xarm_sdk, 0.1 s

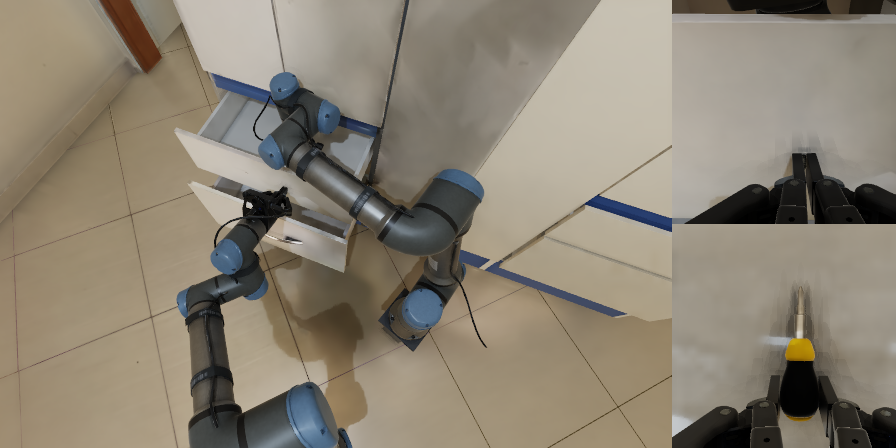R 585 -415 380, -12 -5 -99, 93 34 -13, 28. L 536 -261 421, 32 -86 -41, -94 -35 0, 4. Camera 81 4 1301, 27 -30 -91, -74 -67 0
right.set_servo_cartesian([585.1, -414.8, 380.3, -172.7, 0.6, 110.1])
right.set_gripper_position(269)
left.set_servo_cartesian([535.5, -260.7, 421.3, 179.5, -65.8, -69.1])
left.set_gripper_position(41)

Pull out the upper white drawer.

right.set_servo_cartesian([584.0, -415.4, 377.6, -172.8, 0.7, 110.1])
right.set_gripper_position(2)
left.set_gripper_position(0)
